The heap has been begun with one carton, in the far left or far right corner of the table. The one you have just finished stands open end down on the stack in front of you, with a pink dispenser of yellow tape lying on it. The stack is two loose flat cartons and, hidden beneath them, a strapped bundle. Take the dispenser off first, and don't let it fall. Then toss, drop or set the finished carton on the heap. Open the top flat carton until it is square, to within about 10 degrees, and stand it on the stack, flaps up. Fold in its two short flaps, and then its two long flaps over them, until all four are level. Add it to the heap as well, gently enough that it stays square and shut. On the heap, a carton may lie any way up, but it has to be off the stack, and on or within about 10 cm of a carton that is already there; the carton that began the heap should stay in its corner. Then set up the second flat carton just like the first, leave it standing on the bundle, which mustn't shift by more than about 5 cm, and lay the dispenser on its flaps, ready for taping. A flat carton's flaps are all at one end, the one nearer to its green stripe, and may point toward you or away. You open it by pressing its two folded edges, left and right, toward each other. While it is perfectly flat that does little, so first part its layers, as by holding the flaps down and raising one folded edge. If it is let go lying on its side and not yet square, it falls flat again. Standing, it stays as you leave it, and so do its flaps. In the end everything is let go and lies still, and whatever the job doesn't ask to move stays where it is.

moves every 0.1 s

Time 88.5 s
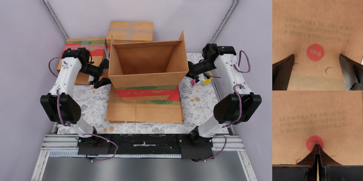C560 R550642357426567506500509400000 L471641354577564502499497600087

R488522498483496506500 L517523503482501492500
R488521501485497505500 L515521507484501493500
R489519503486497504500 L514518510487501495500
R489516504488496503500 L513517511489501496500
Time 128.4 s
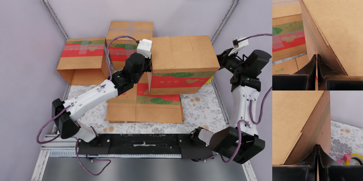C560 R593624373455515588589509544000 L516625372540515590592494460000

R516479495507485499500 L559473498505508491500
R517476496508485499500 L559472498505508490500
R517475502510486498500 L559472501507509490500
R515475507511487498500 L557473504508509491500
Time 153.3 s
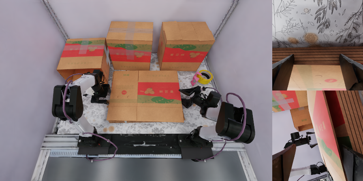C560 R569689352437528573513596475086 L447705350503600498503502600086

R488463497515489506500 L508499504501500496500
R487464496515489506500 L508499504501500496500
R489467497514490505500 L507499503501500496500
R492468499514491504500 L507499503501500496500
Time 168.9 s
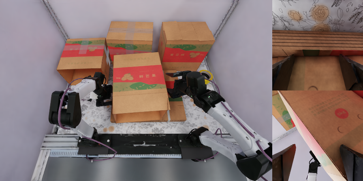C560 R542652354466555576506582443087 L458702347520598503491499600086

R492504499 L502505495496503503500
R496505501 L502505495496503502500
R498505502 L502505495496503502500
R498506502 L502505495496503502500
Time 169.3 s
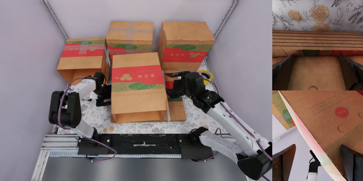C560 R540652353466555576505582443087 L458702347520598503491499600086

R498505501 L502504495496503502500
R498504501 L502504495497503502500
R499502501 L502504495497503501500
L502504495498502500500
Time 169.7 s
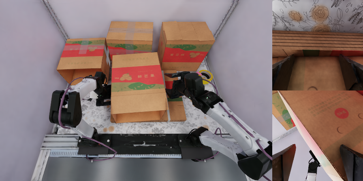C560 R540653354466554577505583444087 L458702347517598501492500600086

L503504495498502499500
L503504495498502499500
L502504495498502499500
L502504495498502499500
L503504495498502499500
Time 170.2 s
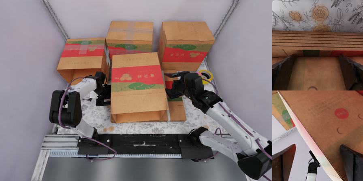C560 R540653354466554577505582444087 L458702347517598501492500600086

R496497503506494503460 L496502495498504499500
R493493506511488506460 L489499494499506499500
R494503512516484508460 L487491499506507497500
R496508516520482509460 L487483503514508495500
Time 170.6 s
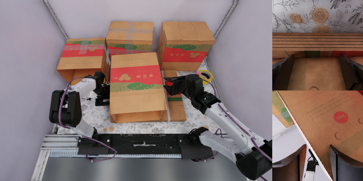C560 R540657356460549577505585448036 L456702347518598501497500600086

R497517516518481508460 L489478507518506494500
R496520514516482506471 L493472510522505493500
R495512512515483506493 L498472513522504492500
R492504509520480507500 L500470516525505491500
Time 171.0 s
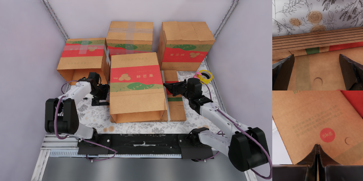C560 R542670361450543575506588454000 L453697347519597513501486599086

R491499507523477509500 L502468516527506489500
R491498505524476509500 L503464519530507488500
R491495502524475510500 L504461521533508488500
R490487499527474510500 L505464521534509488500
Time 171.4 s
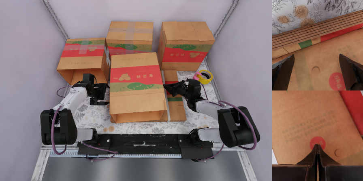C560 R542678363435531570505593464000 L452692349526591532503466594086

R490482497529473511500 L506468519535509488500
R491484495528473510500 L507471517535510488500
R492488494527473509500 L507471517537510489500
R495489496519481506500 L507470517538511489500
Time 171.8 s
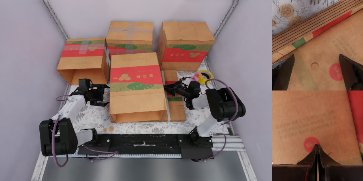C560 R540682364420515558501597477000 L452690350535580549504446584086

R498488501513489503500 L507469517539511489500
R499483502510494501500 L507467517540511490500
R500485503508496501500 L507465516541511491500
R500487503507497501500 L507461515542512491500
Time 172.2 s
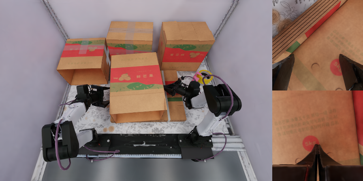C560 R539681363417511555500598481000 L453690351544563564503428570086

R501487503507497501500 L506459514543512492500
R501488503506497500500 L505457513544512492500
R501490503505497500500 L506459511543512493500
R501491503504498500500 L506456508542512494500
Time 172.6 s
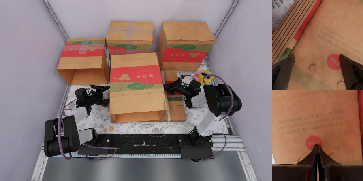C560 R539679364416508554500599485000 L454689354552542575500413549086

R501494501503499500500 L505452507542511495500
R500497500 L504451505538510497500
R500498500 L503459501531508498500
R500498500 L503467498524507498500
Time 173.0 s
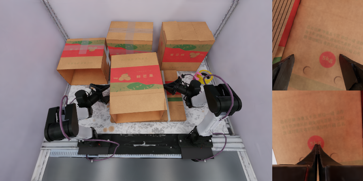C560 R539678364416508553500599486000 L455684357557523579498404529086

R500498500 L502475495518507498500
R500498500 L501483494514506498500
L501484494513506498500
L502483493512505499500
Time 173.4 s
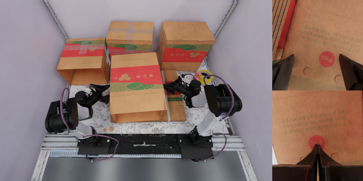C560 R539678364416507553500599487000 L455685357558518579496403526086

L502481493512505500500
L501478494512504500500
L501479494511505500500
L501481494510505500500
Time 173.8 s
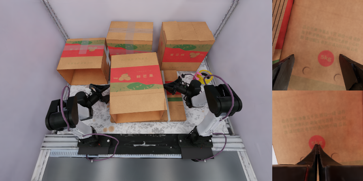C560 R539678364416507553500599487000 L455684357559516579495403523086

L501483494509504501500
L502486495508503501500
L502490497506502501500
L501494499504501501500
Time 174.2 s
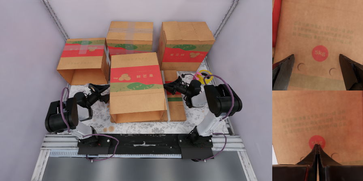C560 R539678364416507553500599487000 L456680356562510578496401516086

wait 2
L499502501
L499502501
L499502501
L499502501
L499502501
L499502501
L499501501
L499501501
R497501500 L503501501499501499500
R493501499 L507501501499502499500
